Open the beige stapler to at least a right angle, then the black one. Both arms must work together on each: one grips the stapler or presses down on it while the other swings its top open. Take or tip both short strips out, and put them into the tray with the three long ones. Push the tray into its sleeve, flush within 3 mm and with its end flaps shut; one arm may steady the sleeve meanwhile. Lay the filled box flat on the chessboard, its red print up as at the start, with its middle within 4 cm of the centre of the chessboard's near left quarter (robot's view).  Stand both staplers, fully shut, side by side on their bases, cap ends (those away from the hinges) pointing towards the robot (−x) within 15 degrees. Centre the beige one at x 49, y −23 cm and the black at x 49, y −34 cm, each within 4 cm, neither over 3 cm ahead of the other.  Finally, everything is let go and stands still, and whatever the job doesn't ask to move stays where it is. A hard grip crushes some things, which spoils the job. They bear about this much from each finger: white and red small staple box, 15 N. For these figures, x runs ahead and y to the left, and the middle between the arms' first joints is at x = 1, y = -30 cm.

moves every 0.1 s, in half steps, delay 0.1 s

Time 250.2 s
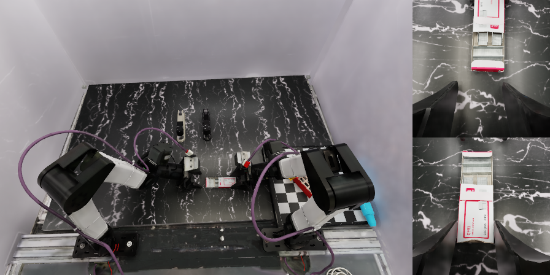C558 R519699328408540498496496600040 L492702333590544501501499400051

L510498485498510490500
L507502485497510495500
L504508483494510498500
L503510481493508499500
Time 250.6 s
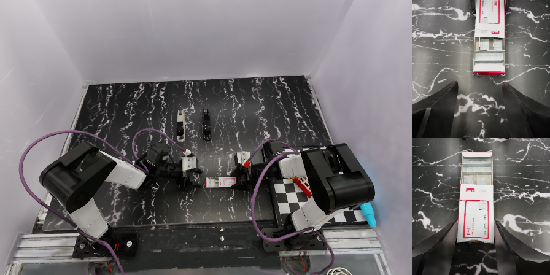C558 R519699328408540498496496600040 L493700333591541500500500400051

L503510484493508499500
L502508489496506499500
L501504493
hold
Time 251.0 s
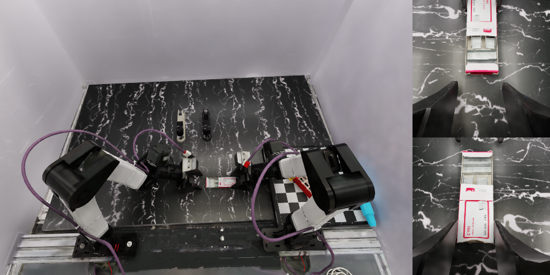C558 R519699328408540498496496600040 L493702331591541496497497400051

hold
hold
hold
L500500503502498501495
L500500503502498501495
